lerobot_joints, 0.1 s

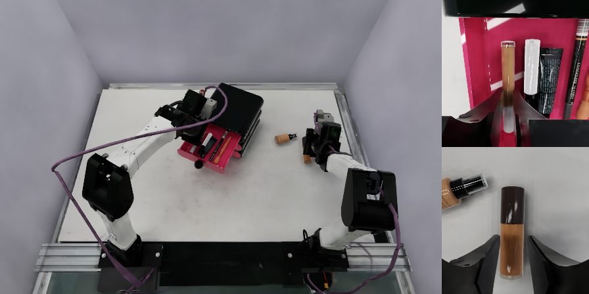R joints -6 92 44 7 -1 -2, 398 -342 62, 76 -6 -65, -7 -100 1, 30. L joints -31 103 89 -47 -2 -5, 364 94 157, 44 -21 -87, -44 -90 0, 13. Camera -147 7 965, 51 0 -86, 0 -100 0
{"right_j1.pos": -5.9, "right_j2.pos": 92.1, "right_j3.pos": 43.6, "right_j4.pos": 7.3, "right_j5.pos": -0.8, "right_j6.pos": -1.7, "right_grip.pos": 34, "left_j1.pos": -31.3, "left_j2.pos": 103.5, "left_j3.pos": 89.4, "left_j4.pos": -47.5, "left_j5.pos": -1.8, "left_j6.pos": -4.5, "left_grip.pos": 14}

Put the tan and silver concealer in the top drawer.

{"right_j1.pos": -5.9, "right_j2.pos": 92.1, "right_j3.pos": 43.6, "right_j4.pos": 7.3, "right_j5.pos": -0.8, "right_j6.pos": -1.7, "right_grip.pos": 33, "left_j1.pos": -30.9, "left_j2.pos": 103.3, "left_j3.pos": 87.3, "left_j4.pos": -45.3, "left_j5.pos": -0.7, "left_j6.pos": -3.0, "left_grip.pos": 0}
